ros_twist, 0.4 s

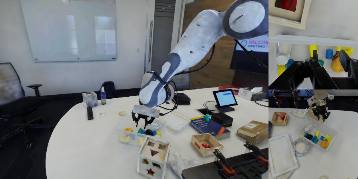R 512 352 174, 11 10 -99, 45 89 13, 45. Camera -149 614 669, 89 -29 -34, -30 -95 2

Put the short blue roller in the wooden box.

twist: {linear: {x: 0.088, y: -0.007, z: -0.071}, angular: {x: -0.01, y: -0.01, z: 0.02}}
gripper: {position: 0.044}
